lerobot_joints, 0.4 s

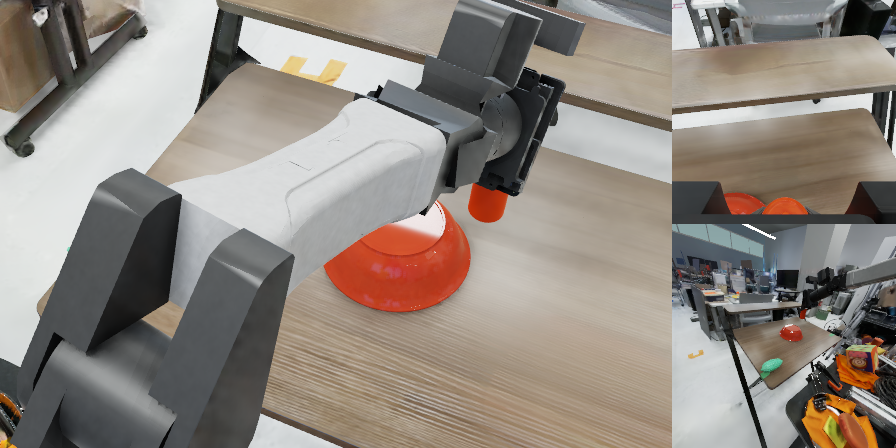R joints -6 141 119 -12 -2 -1, 651 -63 159, 84 -5 -55, -7 -100 -1, 30. Camera 98 -190 698, 58 31 -75, 47 -88 0
{"j1.pos": -6.0, "j2.pos": 140.7, "j3.pos": 119.3, "j4.pos": -12.0, "j5.pos": -1.7, "j6.pos": -0.8, "grip.pos": 40}

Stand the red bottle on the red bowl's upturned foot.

{"j1.pos": -1.2, "j2.pos": 135.4, "j3.pos": 110.2, "j4.pos": -7.0, "j5.pos": -1.2, "j6.pos": -0.5, "grip.pos": 0}
